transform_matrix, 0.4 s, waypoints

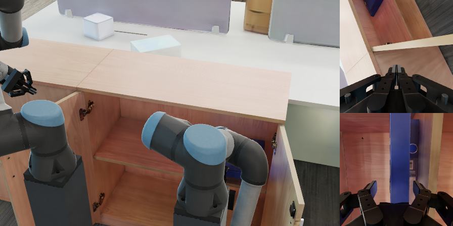R 524 -246 67, 100 -7 0, 0 0 -100, 66. L 347 537 469, 57 -33 -75, -64 39 -66, 1. Camera -902 -421 1336, 80 24 -55, 29 -96 0
right matrix: -0.067 -0.002 0.998 0.524 -0.998 0.000 -0.067 -0.246 0.000 -1.000 -0.002 0.067; gripper: 0.066
left matrix: -0.512 -0.643 0.570 0.347 -0.859 0.391 -0.330 0.537 -0.010 -0.658 -0.753 0.469; gripper: 0.001

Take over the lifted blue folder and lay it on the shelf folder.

right matrix: -0.067 -0.006 0.998 0.525 -0.998 -0.003 -0.067 -0.246 0.003 -1.000 -0.006 0.094
left matrix: -0.618 -0.620 0.485 0.352 -0.787 0.489 -0.377 0.540 -0.003 -0.614 -0.789 0.443; gripper: 0.000
